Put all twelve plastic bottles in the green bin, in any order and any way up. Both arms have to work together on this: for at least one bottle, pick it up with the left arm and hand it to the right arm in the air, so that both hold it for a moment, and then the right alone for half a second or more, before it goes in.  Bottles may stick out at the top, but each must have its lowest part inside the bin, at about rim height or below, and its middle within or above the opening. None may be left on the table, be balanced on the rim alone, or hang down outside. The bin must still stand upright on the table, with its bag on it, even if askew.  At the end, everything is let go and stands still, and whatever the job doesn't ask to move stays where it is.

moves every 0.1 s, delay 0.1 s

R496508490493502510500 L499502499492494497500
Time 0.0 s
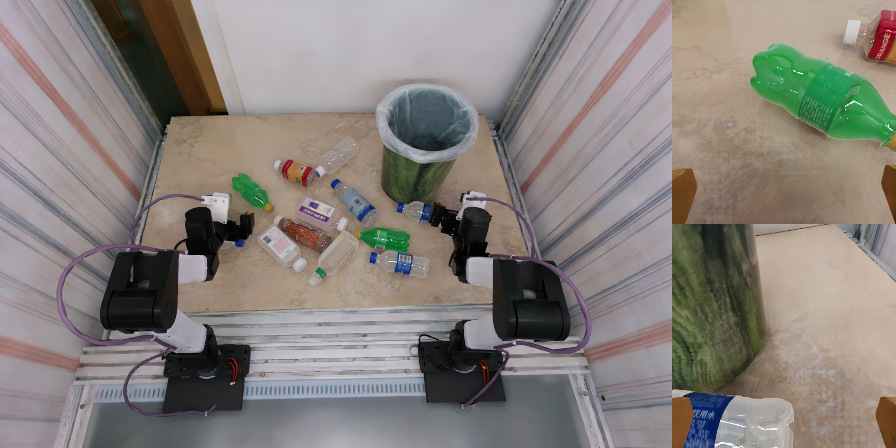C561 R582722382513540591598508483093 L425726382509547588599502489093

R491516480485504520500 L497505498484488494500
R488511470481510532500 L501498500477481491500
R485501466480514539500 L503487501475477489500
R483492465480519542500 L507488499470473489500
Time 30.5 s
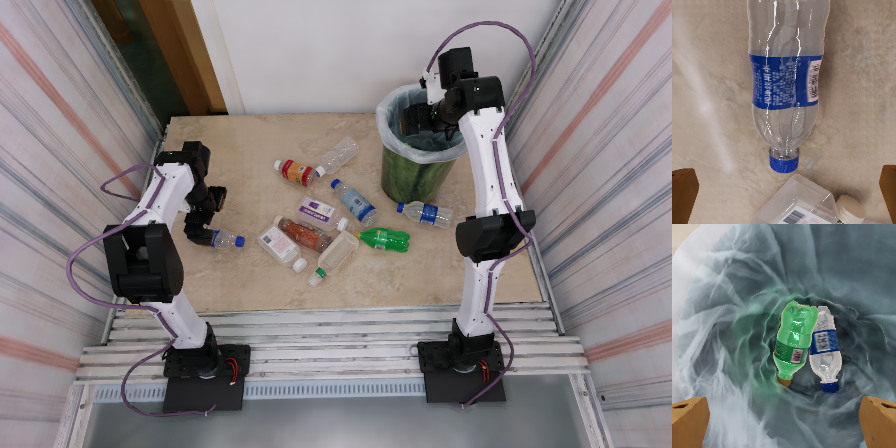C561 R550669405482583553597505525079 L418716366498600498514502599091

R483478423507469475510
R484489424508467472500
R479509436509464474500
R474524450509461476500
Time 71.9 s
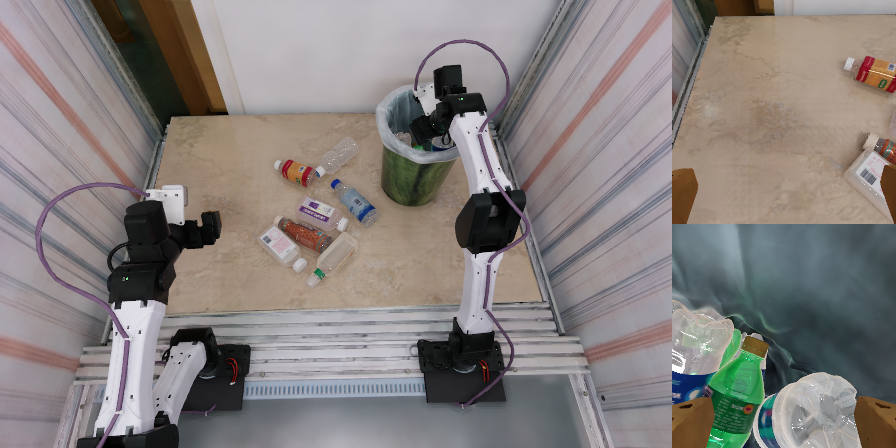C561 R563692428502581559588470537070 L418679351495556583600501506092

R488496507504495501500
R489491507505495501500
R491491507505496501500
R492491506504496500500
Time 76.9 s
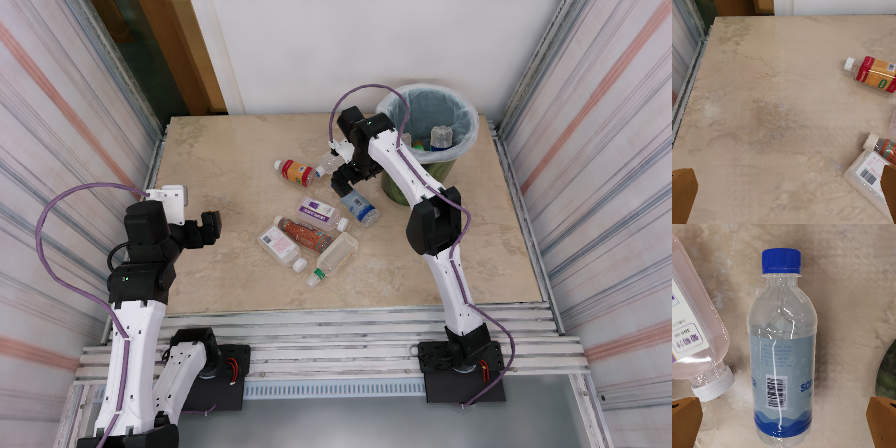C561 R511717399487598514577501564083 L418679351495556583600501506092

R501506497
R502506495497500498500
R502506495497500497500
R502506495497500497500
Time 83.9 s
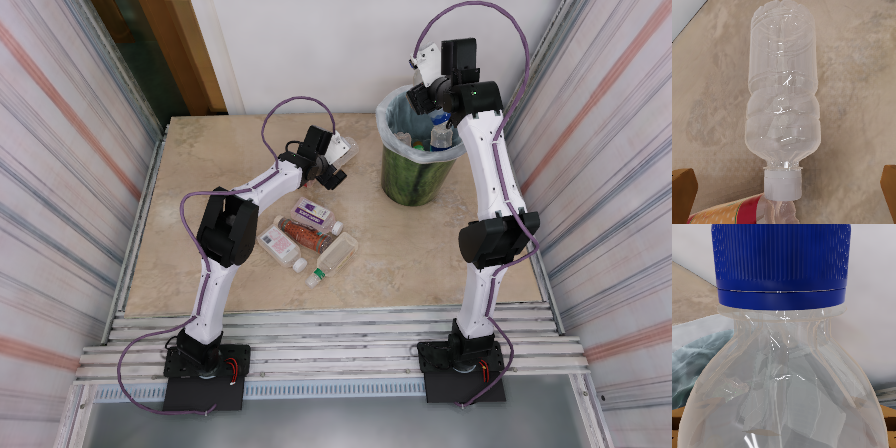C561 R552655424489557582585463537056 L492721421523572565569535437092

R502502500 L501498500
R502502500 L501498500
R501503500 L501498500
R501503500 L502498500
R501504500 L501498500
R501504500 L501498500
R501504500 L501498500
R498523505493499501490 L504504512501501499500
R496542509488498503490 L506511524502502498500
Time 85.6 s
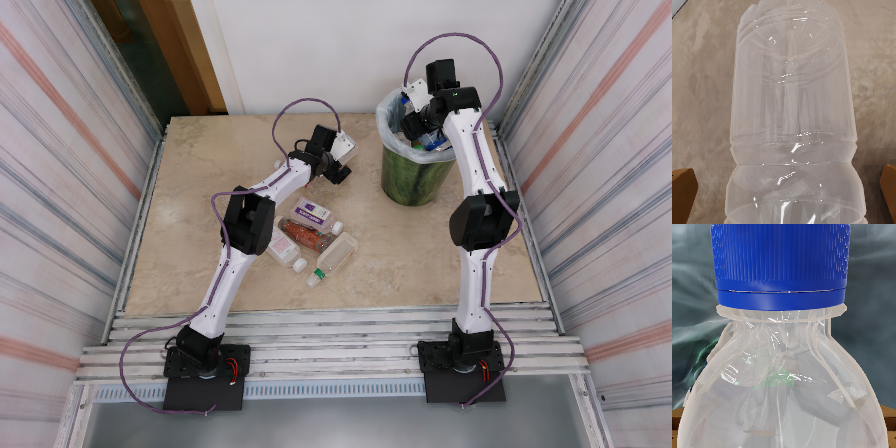C561 R553689427490581558584476548056 L497736436527571566568534435083

R496536498491496493519 L493517496495500502460
R497529498492497495519 L493516496495500502460
R496527497493497496517 L494516496496500502460
R495527497493497496500 L494515496496500503460
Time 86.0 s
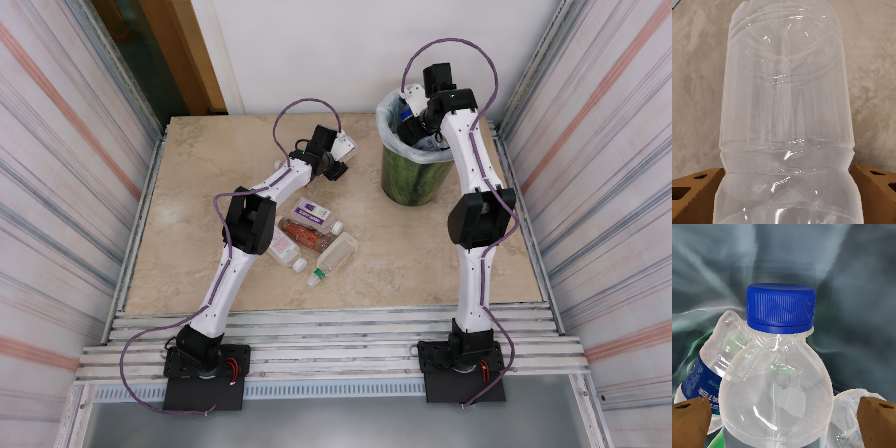C561 R554692428492583555583475550073 L498737436527571565568534435061

R495528496492497496500 L494515496496499503490
R496528496492497496500 L494515496496499503490
R496527496492497496500 L497511497498499502490
R498520496494498497500 L501508497500498502490
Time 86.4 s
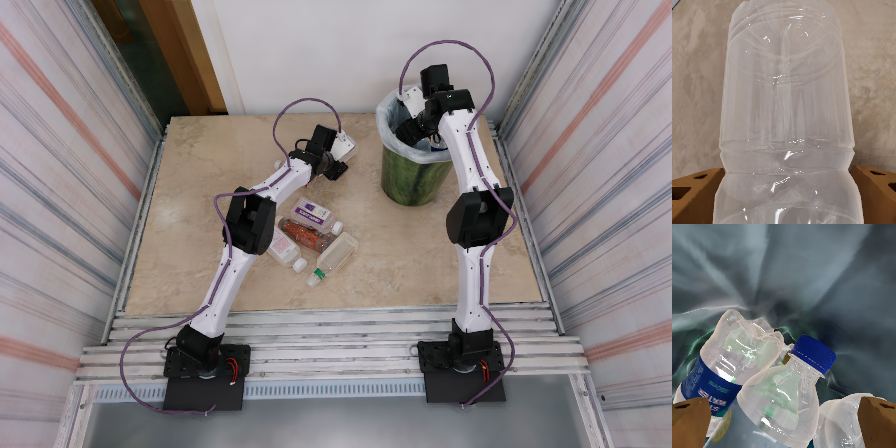C561 R553696428493585553582475552074 L498737437527571565568534435061

R499502501500500501500 L501508497500498502490
R500487506506502505500 L500507497
R500486506506502505500 L501508497
R500486506506502504500 L501508497
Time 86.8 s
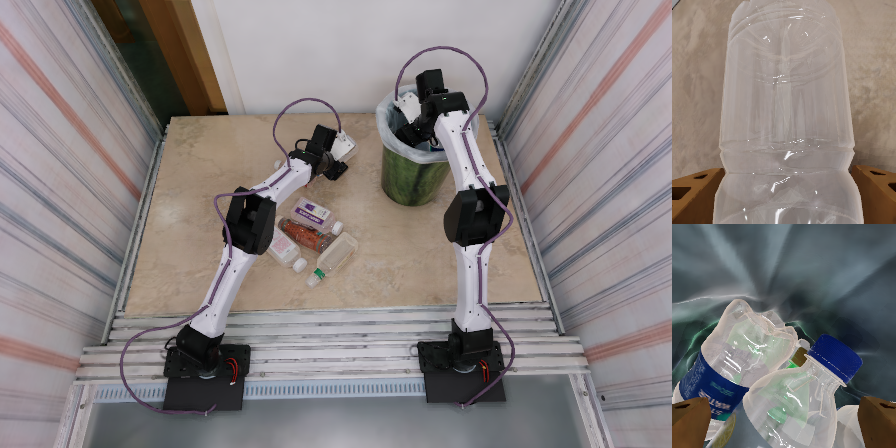C561 R552700427493587549581476554074 L498737437527571565568534435060

R499482506507502504500 L501508497
R500481506507502504500 L501508497
R501482505506502504500 L500507497
R501481505506502504500 L498507498
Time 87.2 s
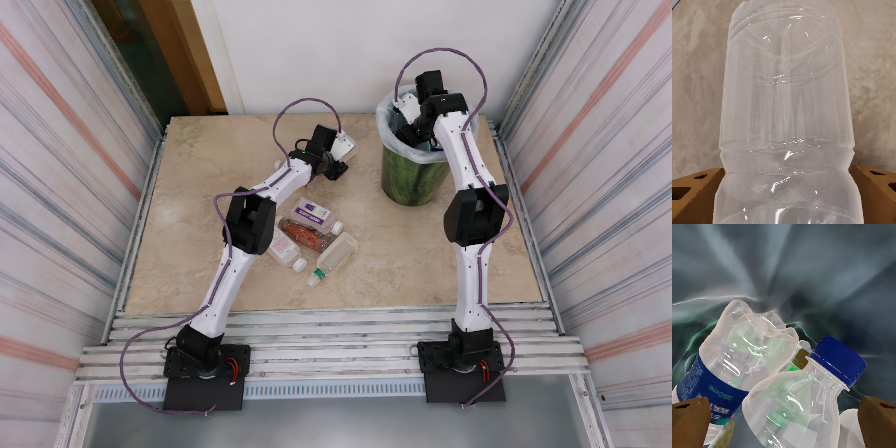C561 R552701428493586550581475554074 L498737437527571565568534435060

R499482503505502504500 L498507498
R499483502505501503500 L498507497
R499484501504500503500 L498507497
R499487500503500502500 L498507496
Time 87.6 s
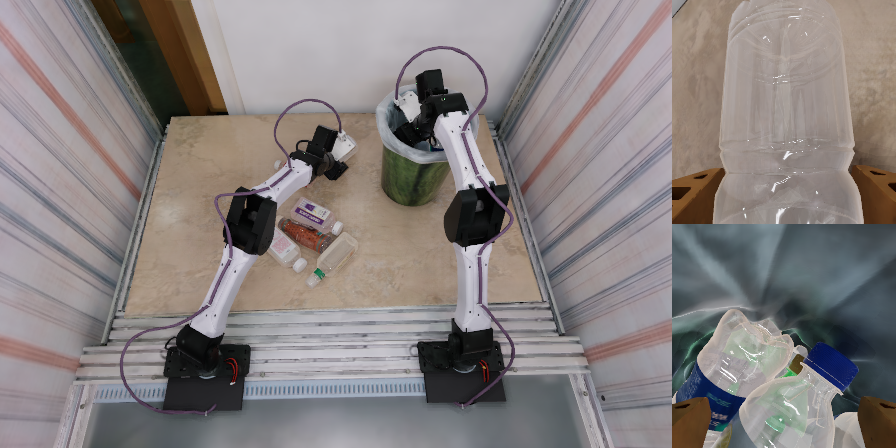C561 R552699429493585552582475552074 L498737437525570567568536436060

R500493500 L498507496
L498507496
R501502500 L498507496
R500502500 L498507496497500501490
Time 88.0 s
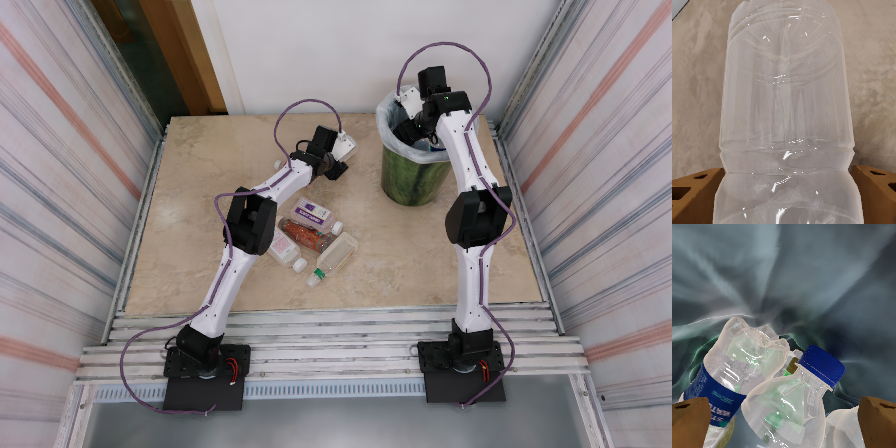C561 R552696429491583554582475551074 L498737437525570567568536437060

R500502500 L498507496
R500502500 L498507496
R500502500 L498507496
R500502500 L498507496
L499507496
L499506496
L499505497
L499505497
R500502500 L499505497
R500503500 L499505497
R500504500 L499505497
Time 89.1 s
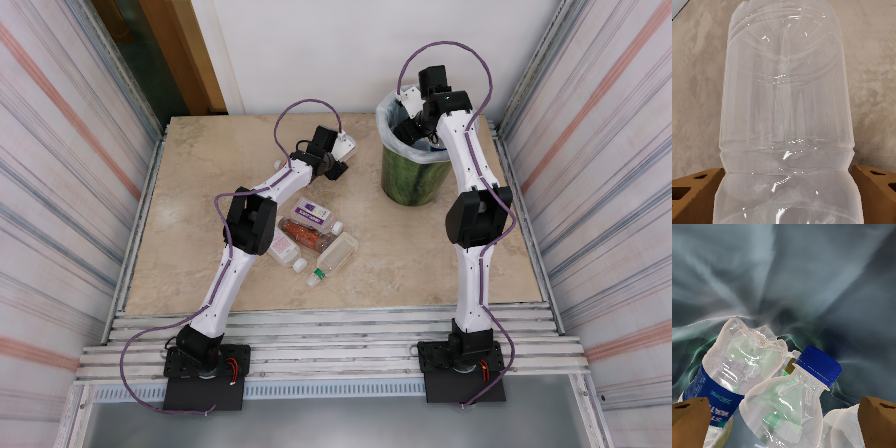C561 R552695429491583555583475551074 L498737437525570567568536437060

R500505499 L499505497
R500506499 L499505497
R500506499 L499505497
R500506499 L499505497
R500505499 L499504497
R500505499 L499504497
R496482491500500510500 L500485491497499499490
R493459484501501520500 L501467485495499497490
R492433473502503530500 L503457475491496487490
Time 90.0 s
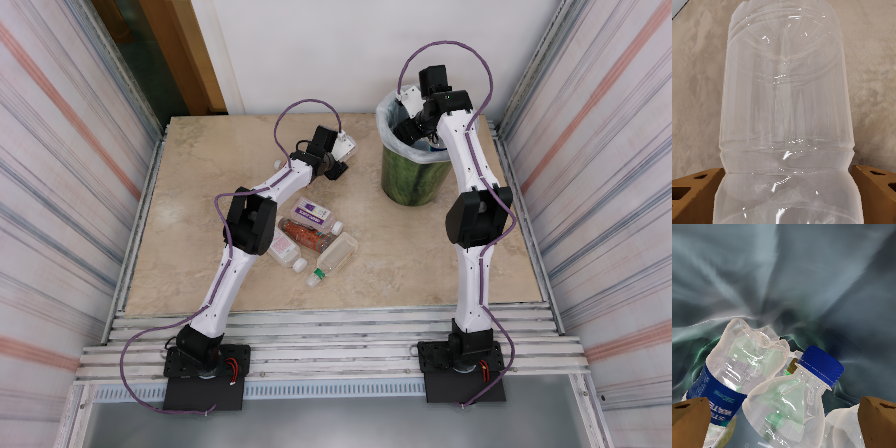C561 R552695428488584554583479551074 L497737437525571566569535437060

R493408466505505536500 L506447468489494477490
R489405454503508538500 L514422472494494461490
R484412445500509539500 L523397482502493447490
R468420439501507537519 L525383484506493440490
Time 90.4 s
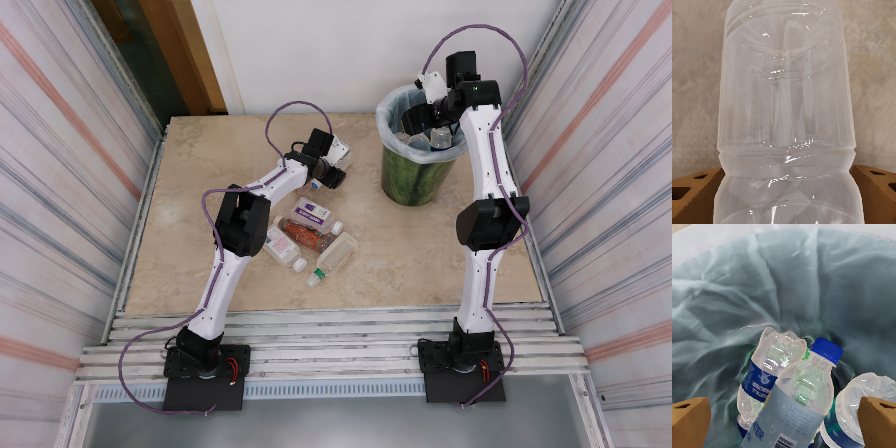C561 R553676421468576557590505543074 L494737424529580553579512439061

R455429439501505536519 L524368488510492436490
R449436439502504535510 L521353487513494434490
R444437440505503535500 L519339487518496432490
R443443437503500538500 L518331483521500431490
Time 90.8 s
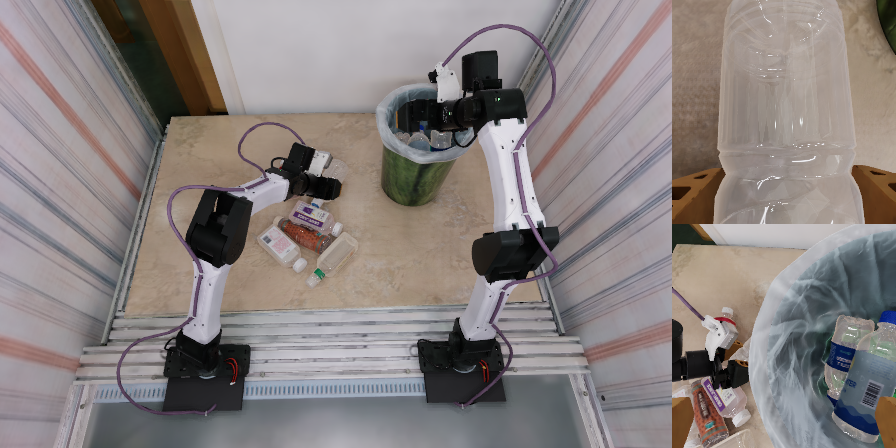C561 R543659401451565558587535535092 L492733407552573544584466458060

R445445436503497541500 L517330478522502432490
R452461447502493542500 L519332470524507433490
R458476456501489542500 L519332461525511435490
R467495475500489535500 L522334452527515437490
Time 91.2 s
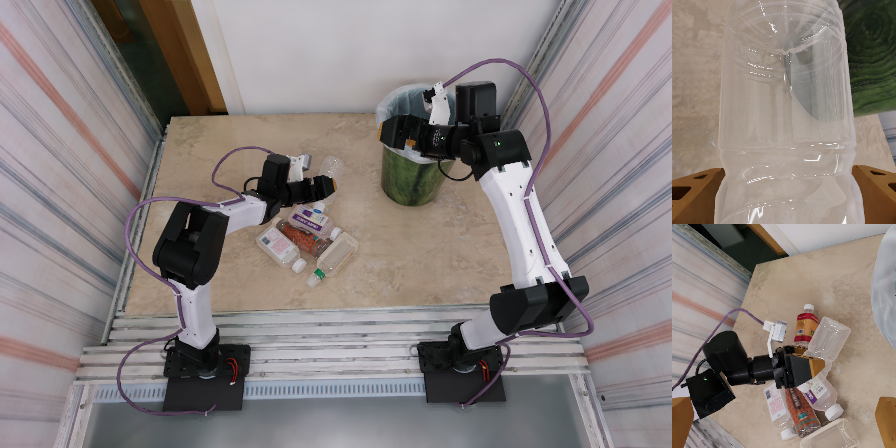C561 R529653381431547555569565532092 L491717395576545546561425473060

R472506487500490529500 L523334442528518438490
R476512501500495516500 L523344439527518441490
R479516507499498505500 L523354435526519444490
R484501507503499501500 L520370449526515454490
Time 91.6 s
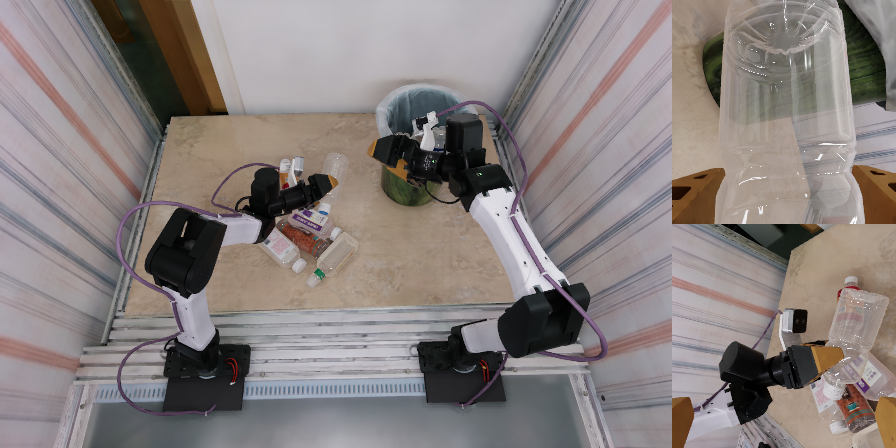C561 R522664377419536547551582525092 L495705387588517544528407478060

R491499508504500500500 L515384466527510463490
R497494507505501500500 L506397478528506472490
R498490505506501501500 L500411485528503479490
R498489505507501501500 L498419487528502483490
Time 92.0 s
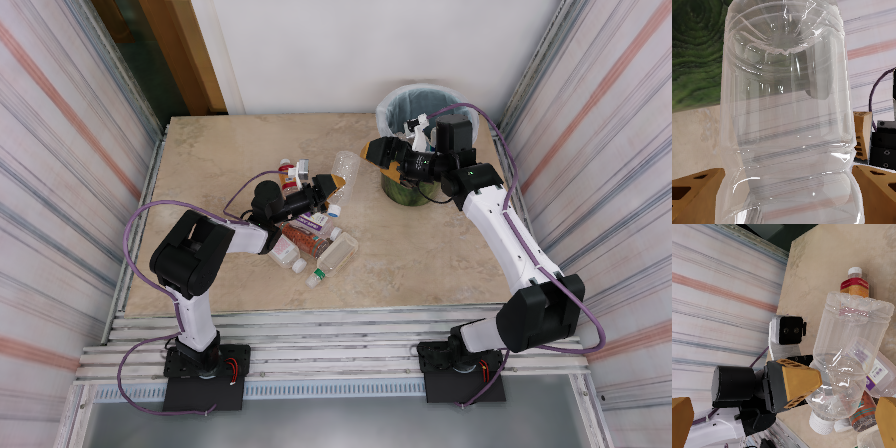C561 R519666378419537545551583524092 L500695380592496539505402479060

R498489505507501501500 L498422487528502485490
R498490504506501501500 L498424488528501486490
R499493502504501501500 L498425488529501486490
R500495501 L498427488528501487490
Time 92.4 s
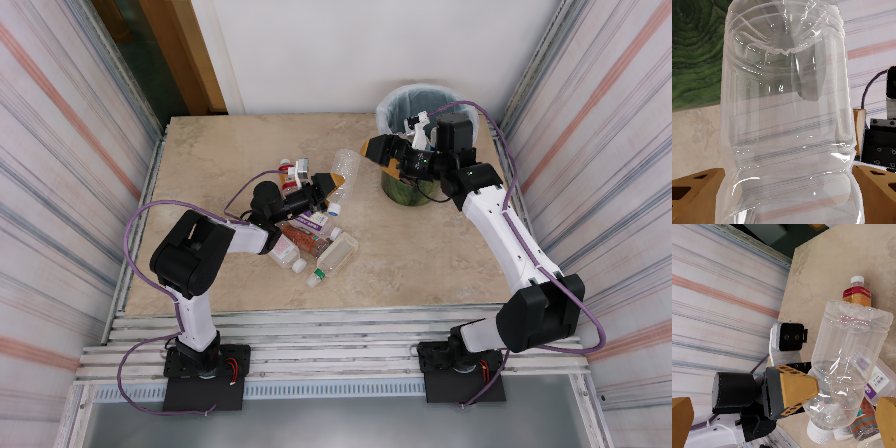C561 R519665379419535547551582526092 L500693380592494538502402478060

R500497499 L497432488526501488490
R500498498 L496444487522501490490
R500499498 L496459489518501492490
R501500498 L497476492513500495490
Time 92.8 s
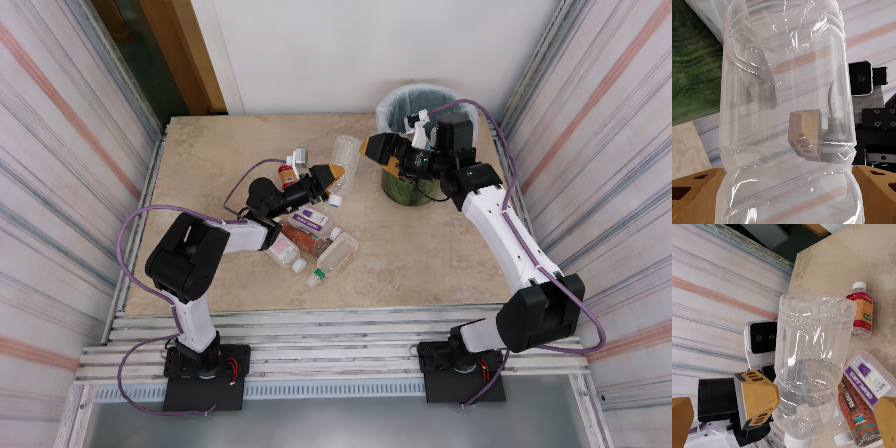C561 R519664380419534548550582528092 L500680379591481536495407465060

R501500498 L498488495508500497490
R501500498 L499493497505500498490
R501500498 L499497498503500499490
R501500498
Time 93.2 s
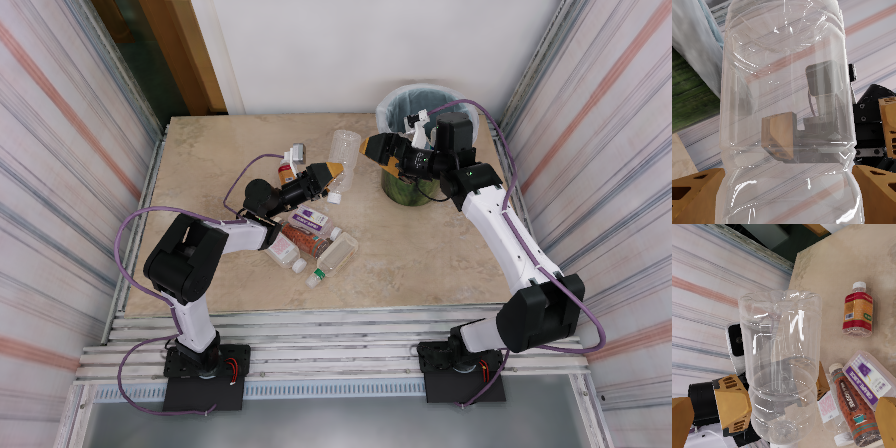C561 R519664380419534548550582527092 L500676378591475534491410457060

R501500498 L500502500
L500503501
L501504501
R500502499 L501504501
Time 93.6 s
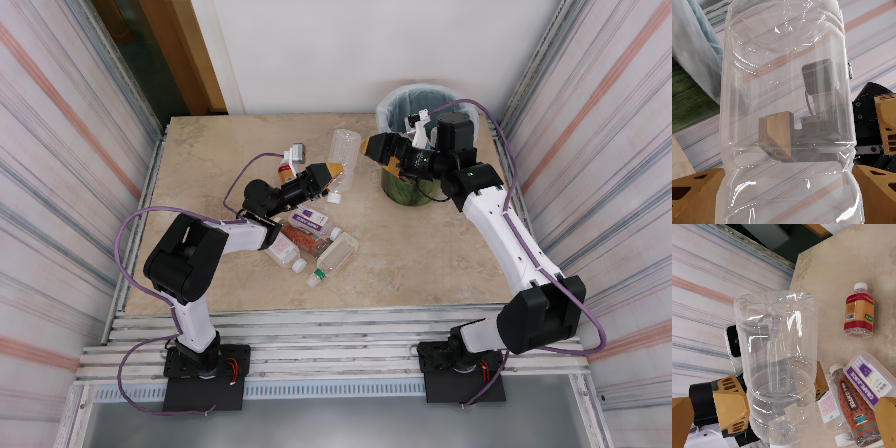C561 R519663379419533548550582528092 L500675377591474533491411455060

R500502500 L500504501
L500504501
L500504501
L500504501
R491502511503502500500 L500504501
R482502522506505501500 L500504501
R470501528507504501500 L500503501
R462503533506503502500 L500503501
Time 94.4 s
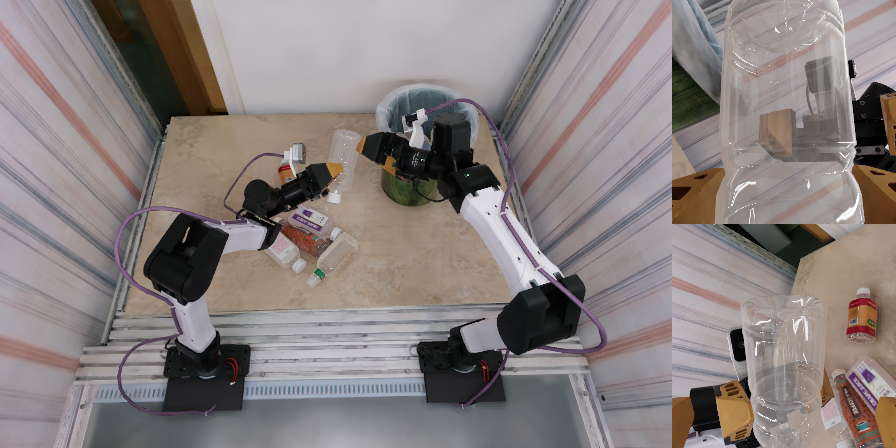C561 R516663380419531550550581530092 L500675377591474533491411455060

R464504532504503502500 L500503501
R468495529505502502500 L500503501
R473491523505502502500 L500503501
R475493519504501502500 L500503501
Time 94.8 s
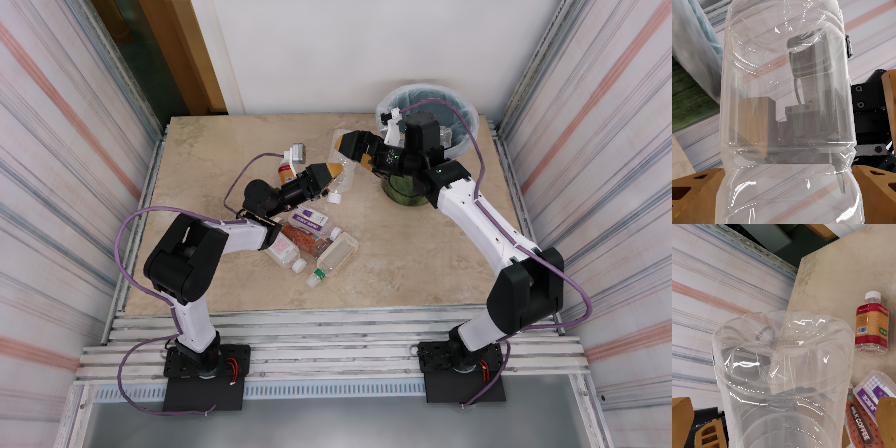C561 R505667386419532549550581531092 L500675377591474533491411455060

R483498515503501501460 L500502501
R489500513502501501460 L500502500
R492495509502499502460 L501503500
R490491505503498502460 L502504499
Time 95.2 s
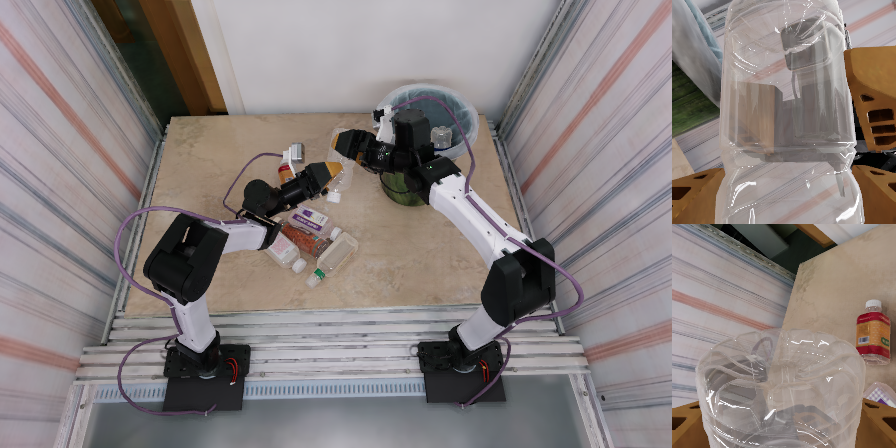C561 R502668389420532551552581529061 L499675378590473535491411455060

R490491505503498502460 L502504499
R490491505503498502460 L502504499
R491491505504498502490 L502504499
R492491504504498502490 L503503497
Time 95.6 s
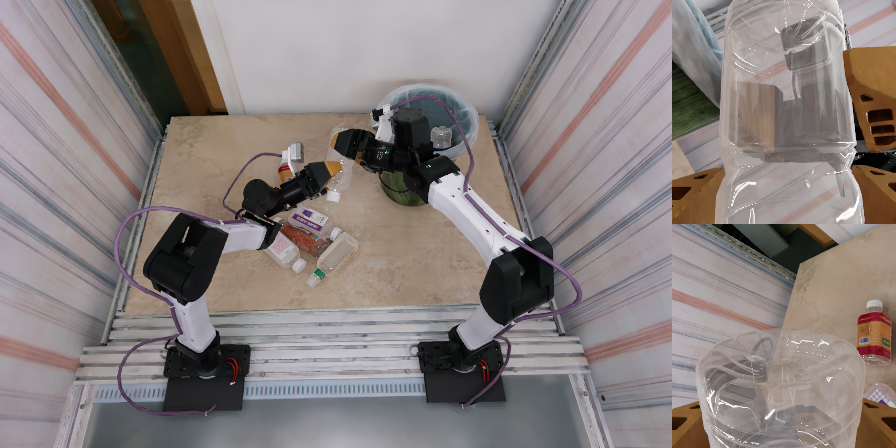C561 R502668390420532551551581530060 L499675378590473536492411455060

R494491502504499502490 L504503496
R495491501503499502490 L504503495499503501490
R496491500504499502490 L504502493500504501528
R496491500504499502490 L504502491500505501528
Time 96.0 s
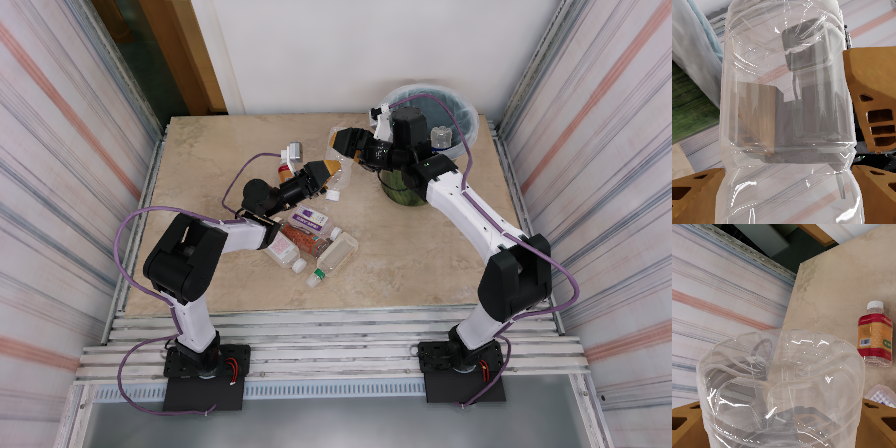C561 R501668390420532551551581530060 L498675379589474537492411455062

R513487494502500495490 L491505485501505502529
R539494490497504485490 L471505487502501502506
R558488502501508472490 L451522493497494511500
R572477516508512462490 L438535501494487519500
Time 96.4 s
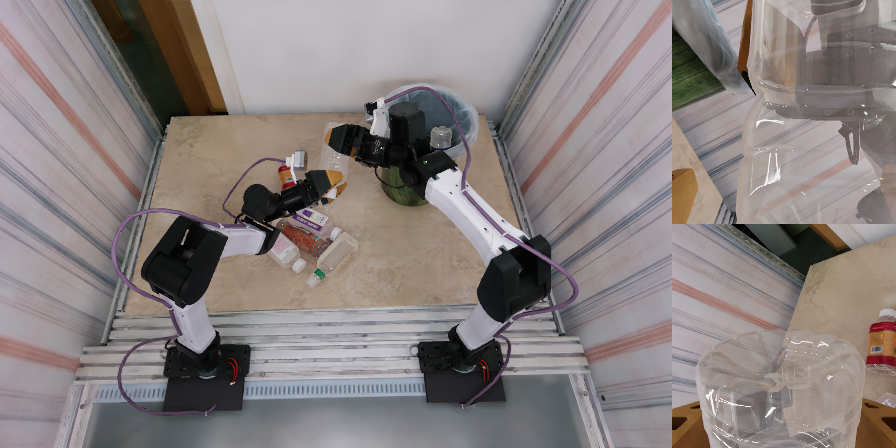C561 R500663390420532550553577536060 L499678372593478529492410457092

R580464524516514455490 L433534505496480525500
R583481527515516448490 L437527501499479528500
R588508536510520445490 L438519499503477531500
R593520544508524444490 L435520500503474533500
